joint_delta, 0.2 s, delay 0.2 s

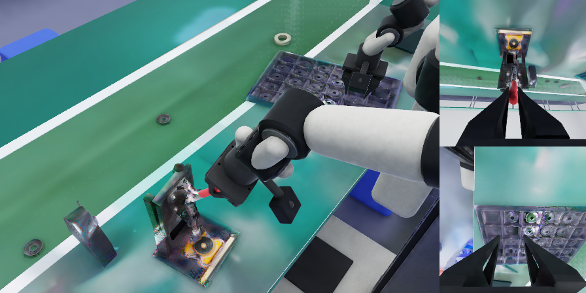R joints -75 80 -110 -140 -14 36 -44, 204 -196 115, 0 1 -100, 96 27 1, 44. L joints -85 126 -97 -137 -88 -37 -15, 214 359 245, 45 8 -89, -17 98 0, 16. Camera -41 650 762, 44 -52 -73, -76 -65 0

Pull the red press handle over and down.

R500500500500500500500499 L497494513504506496504511
